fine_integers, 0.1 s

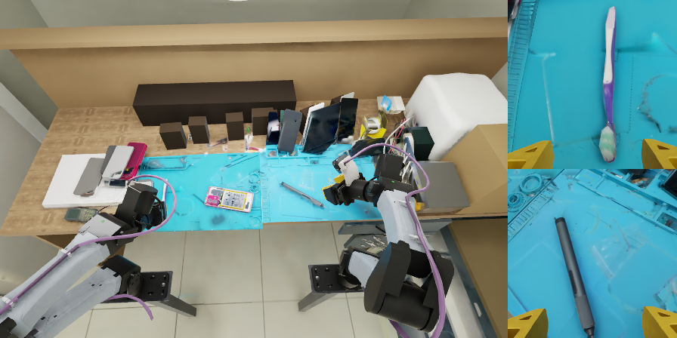R 250 -287 123, 55 51 -67, 62 -78 -9, 50. L 208 268 94, 62 9 -78, 9 -100 -4, 46. Camera -143 -33 850, 54 -2 -84, -4 -100 0
25023,-28714,12295,-24635,-7947,-10491,5017,20754,26785,9357,-28984,-1033,-10147,4621

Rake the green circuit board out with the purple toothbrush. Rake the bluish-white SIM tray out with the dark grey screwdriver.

25205,-27253,10591,-22749,-9602,-11697,4700,20867,25946,7513,-28340,-2315,-11657,4252
